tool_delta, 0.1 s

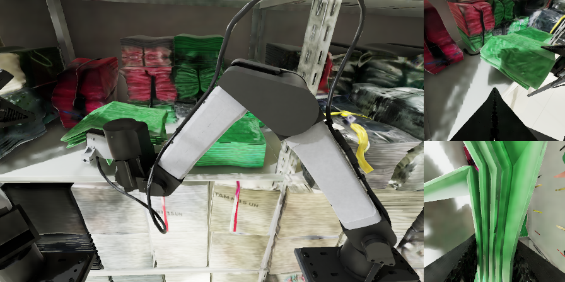R -205 263 505, -30 2 95, 18 -98 7, 38. L -441 214 483, 55 49 68, 78 -1 -63, 0. Camera 413, 1 49 87, 100 -2 0

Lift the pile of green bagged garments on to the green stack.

R460520513503494476462 L500500500500500500500
